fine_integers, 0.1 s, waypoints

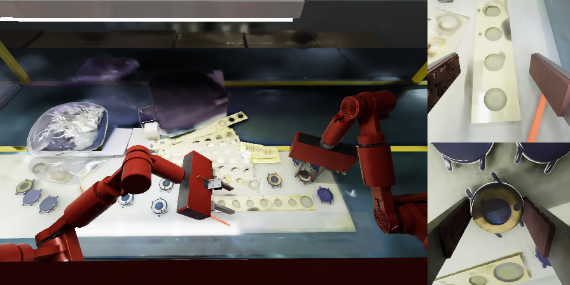R 462 -318 14, 0 0 -100, -36 -93 0, 47. L 366 -52 40, -2 -71 -71, -100 3 0, 66. Base. Head 0 50. Camera 112 0 617, 64 -1 -77, -1 -100 0
46190,-31756,1375,-30864,5741,-8,4747,36627,-5201,4005,17312,-17852,7161,6581,0,0,0,-1,8726

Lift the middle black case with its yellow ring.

46185,-32156,3775,-30905,5640,-84,4191,36614,-5167,3979,17327,-17862,7145,6537,-35,23,-3,-1,8684
